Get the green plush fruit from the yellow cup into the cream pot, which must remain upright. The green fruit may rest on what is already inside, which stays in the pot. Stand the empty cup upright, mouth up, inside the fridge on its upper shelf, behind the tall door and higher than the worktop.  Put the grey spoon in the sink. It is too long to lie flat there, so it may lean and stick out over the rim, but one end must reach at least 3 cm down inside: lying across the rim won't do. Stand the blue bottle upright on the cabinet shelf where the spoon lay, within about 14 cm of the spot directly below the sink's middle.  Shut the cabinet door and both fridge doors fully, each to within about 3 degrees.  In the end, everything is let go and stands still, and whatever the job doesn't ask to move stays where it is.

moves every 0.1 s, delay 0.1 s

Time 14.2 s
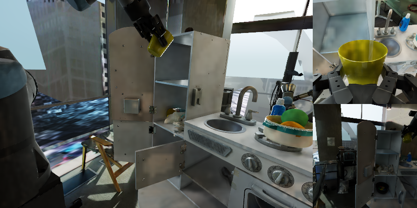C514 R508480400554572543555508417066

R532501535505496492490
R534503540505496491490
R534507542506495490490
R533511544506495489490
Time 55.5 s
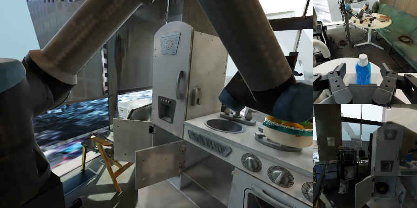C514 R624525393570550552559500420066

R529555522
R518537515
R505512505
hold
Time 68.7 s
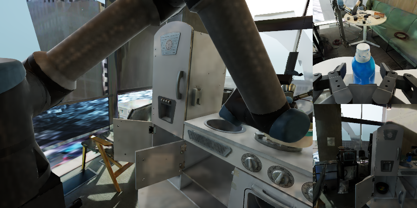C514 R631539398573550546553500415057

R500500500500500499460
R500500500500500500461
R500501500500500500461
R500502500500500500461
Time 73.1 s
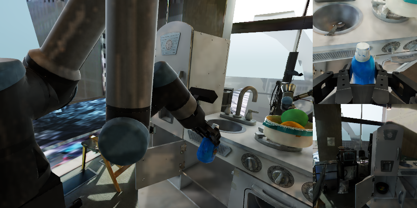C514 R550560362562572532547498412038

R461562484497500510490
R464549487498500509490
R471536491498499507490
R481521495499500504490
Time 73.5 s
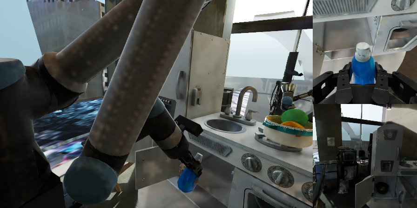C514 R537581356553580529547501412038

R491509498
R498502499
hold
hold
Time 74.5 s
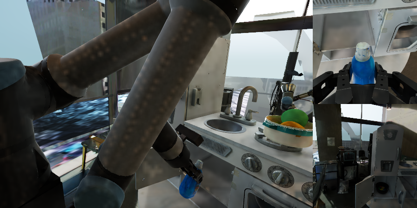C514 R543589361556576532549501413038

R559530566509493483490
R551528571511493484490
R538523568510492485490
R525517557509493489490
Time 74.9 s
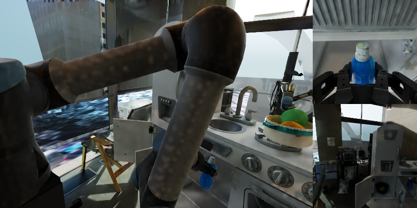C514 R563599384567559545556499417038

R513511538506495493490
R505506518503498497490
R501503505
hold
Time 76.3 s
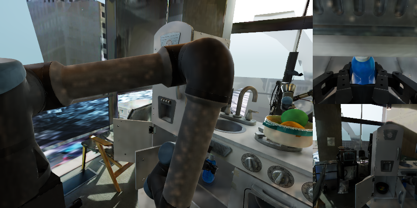C514 R569603396569550553561500421038

R500502500
R500503500
R500502500
R500502500500500500536
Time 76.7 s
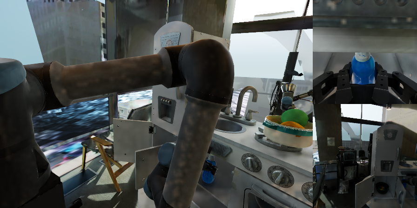C514 R569604396569550553561500421038

R500501500500500500536
R500500500500500500536
R500500500500500500529
R500500500500500500517
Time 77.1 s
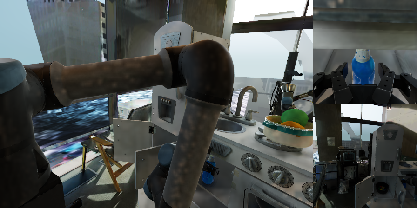C514 R569605396569550553561500421064

hold
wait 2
R496497498
R485487493500501502500
R469473487499502503500
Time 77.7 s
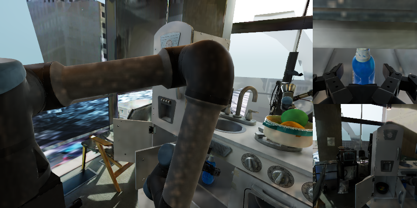C514 R567604396569550553561500421075

R454458481498502505500
R443448477498502505500
R437441475498502505500
R436440475499503505500
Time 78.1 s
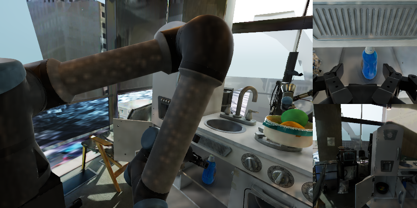C514 R550590389567556550559502419075

R441444478498503504500
R452454482499502504500
R469469489
R486484495
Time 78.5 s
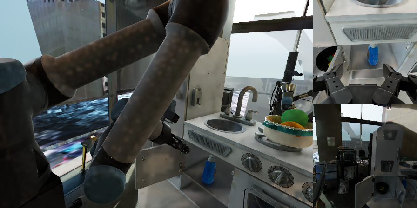C514 R530572382565560547556504417075

R498494499
R501498499
R501498499
hold
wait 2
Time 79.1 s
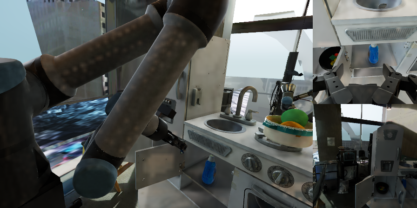C514 R528570381564560547556504417075

hold
R500501501500501501500
R499504505499501503500
R497507511499502506500
R496510517498503509500
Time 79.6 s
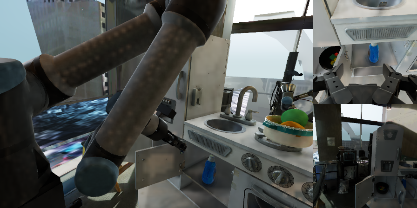C514 R528570382563562546555505417075

R493511522498505511500
R491511526496506512500
R487509529495506512500
R484506530494506511500
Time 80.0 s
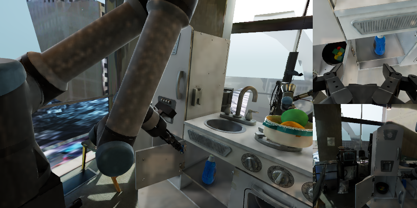C514 R525575390556572540549509413075

R481502530493506510500
R479497529492506508500
R478493526492506506500
R478490523493505504500
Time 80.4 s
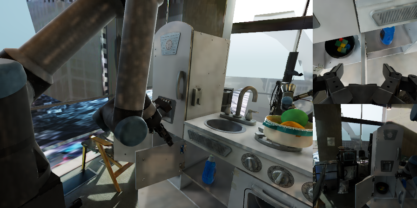C514 R518576400549582529542506409075

R480490519494504502500
R484490514495503501500
R490493509497502500500
R496496505
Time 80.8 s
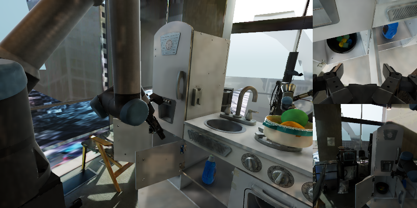C514 R510572406548586520537501407075

R500499503
hold
hold
hold
hold
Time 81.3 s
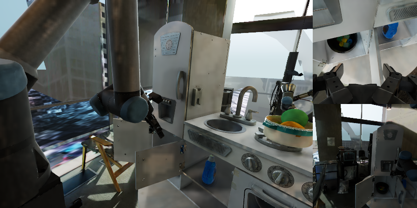C514 R510572407548586519537500407075

hold
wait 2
R500502500500500500476
R500504500500500500476
R500506500500500500460
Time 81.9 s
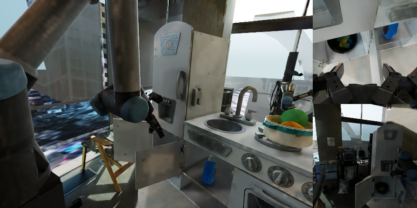C514 R510572407548585519537500407066

R500506500500500500467
R500510499500500501460
R500514499500500501461
R500516499500500500475
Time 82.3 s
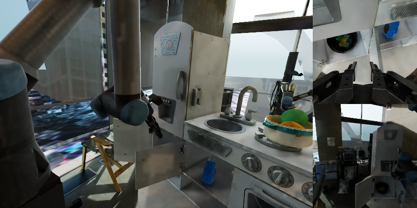C514 R510575407548586519537500407017

R501515497499500500490
R503515494
R504515492
R504514493
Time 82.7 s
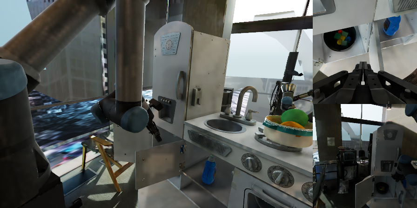C514 R511580406548586519536500407001

R505508490
R506504487
R508501484500500499499
R508502485
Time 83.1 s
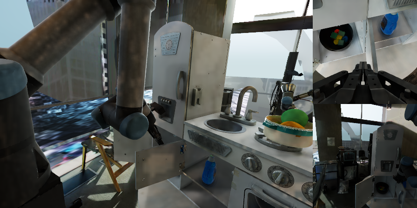C514 R513582402548586519536500407001

R508502485
R508502485500499500499
R509501485
R509501485
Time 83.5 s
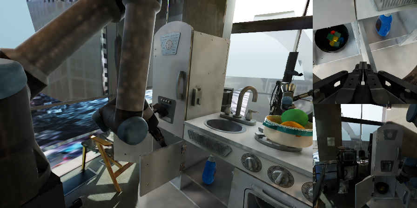C514 R516582397549585519537500407001

R505501490
R506502490500499500499
R508502490
R511501487
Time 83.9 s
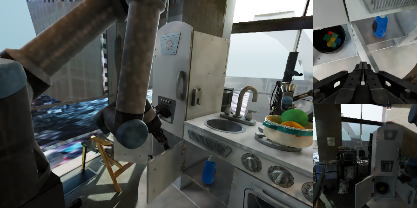C514 R519582394549585520537500407001

R511501488500499500499
R512501488
R513501489501499499499
R513500490
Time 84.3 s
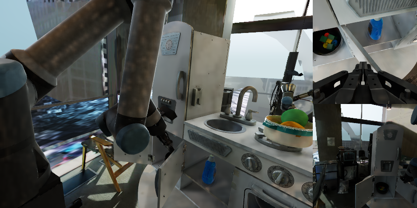C514 R524583390549584521538500408001

R513501490
R508501493
R508500493500499499499
R509500492
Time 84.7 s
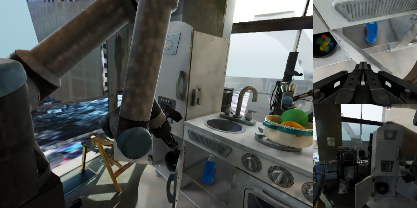C514 R528583387550584521539500408001

R513500490500499498499
R513501490
R513501490501499498499
R514501489
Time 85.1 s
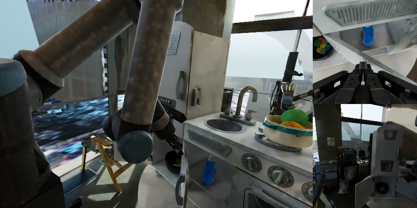C514 R532582384552583522540500408001

R513501488501499498499
R513501489501499498499
R508501493
R509501494
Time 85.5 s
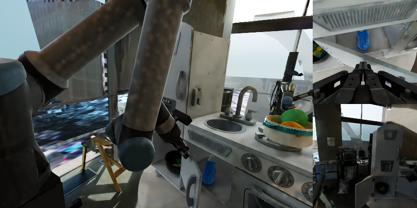C514 R537582380554581524541500409001

R511501494500500499499
R515500493501500498499
R515500493
R515500494501499498499
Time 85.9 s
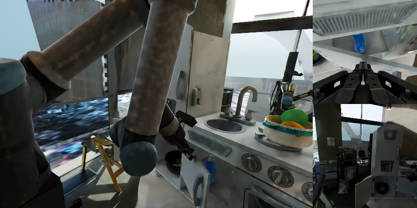C514 R541583378555580525541500409001

R516501494
R516501495501499498499
R515501494501500498499
R510500496
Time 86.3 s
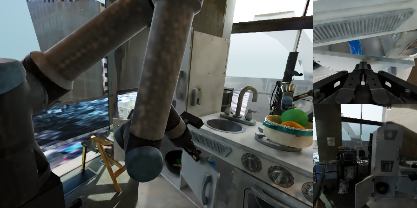C514 R547583376557578526542500409001

R509500497
R510500499500499499499
R512500498
R511500499
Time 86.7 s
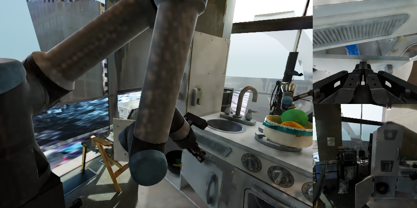C514 R550583376558577527542500409001

R509501498501500499499
R509500499
R508500499
R507500499
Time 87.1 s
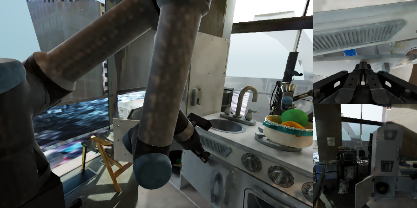C514 R554583375559576528542500409001

R506500499500500499499
R506499499
R506499499
R505500499
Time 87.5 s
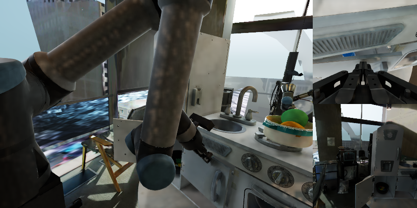C514 R556583375559576528542500409001

R505500499500499499499
R504499499
R504500499
R503500499
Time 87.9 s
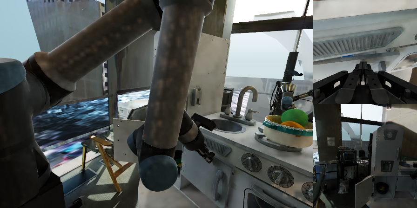C514 R557583375560575528543500410001

R504500499
R503500499
R503500499
R503500500
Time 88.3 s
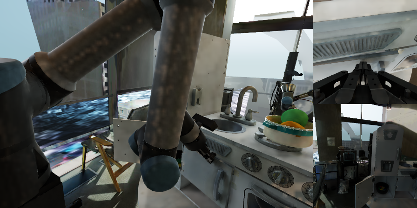C514 R558583375560575528543500410001

R503499499
R503500500501500499499
R503499499
R503500500
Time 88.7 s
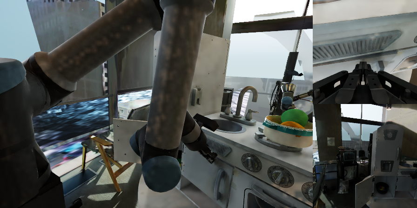C514 R559583375560575528543500410001

R503500499
R502500499
hold
hold
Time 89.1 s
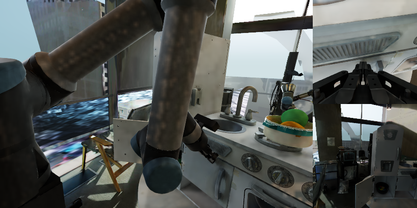C514 R560583375561574529543500409001

hold
R487496507499499501499
R453485523497496503499
R407472538494492506499
R371464539491488508499
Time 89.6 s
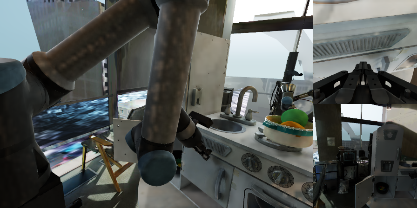C514 R550580380558576529545499411001

R359463525490487507499
R373468507490489505499
R412478497493493503499
R459489496496497501499
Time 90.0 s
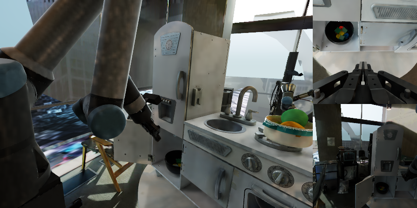C514 R504568388547584527558493419001

R489497498
hold
hold
hold
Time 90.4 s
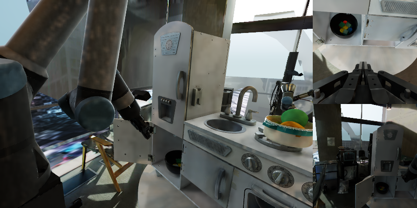C514 R498566387547585526559492420001

hold
R501502506501499500499
R505507521501497501499
R509513545501494502499
R510518570500491503499
R506519592500488503499
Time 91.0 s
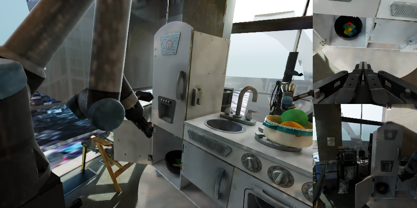C514 R500569397544585528563493423001

R498517608500487503499
R485512619501486503499
R471507623500486504499
R459501620500486504499
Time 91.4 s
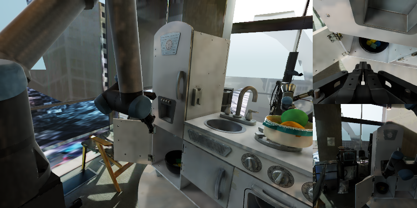C514 R498574435535587535575496434001

R451495610499487504499
R448492592500489503499
R454491570500492502499
R468494543500495501499
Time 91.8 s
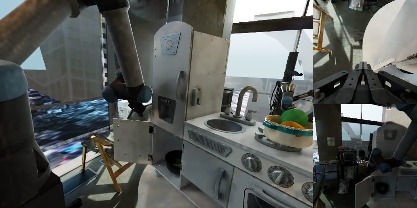C514 R482572473526588540584500446001

R485498519
R496501505
R500502500
hold
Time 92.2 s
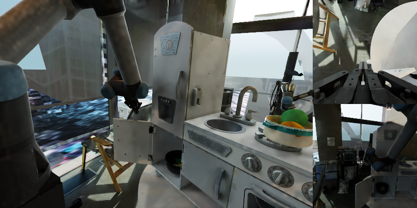C514 R476571481524588541586500449001

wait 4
R500506500
R500512499
R500517498
R500515498
